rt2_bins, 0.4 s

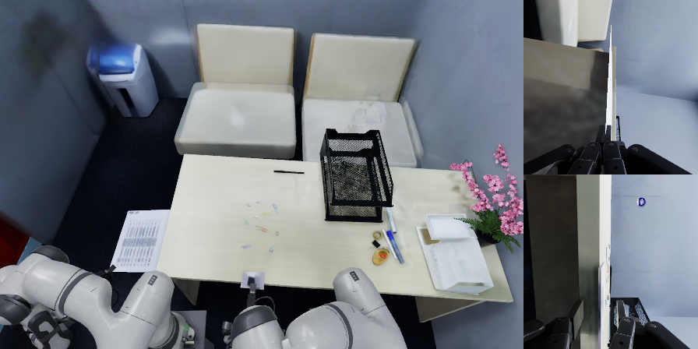R 155 5 4, 100 -9 0, 0 0 100, 40. L 258 586 -52, 76 -63 12, 2 21 98, 2. Camera -143 -1 1271, 54 -3 -84, -2 -100 2

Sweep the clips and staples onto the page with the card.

0 128 129 127 128 128 128 255 128 128 128 128 128 128 255
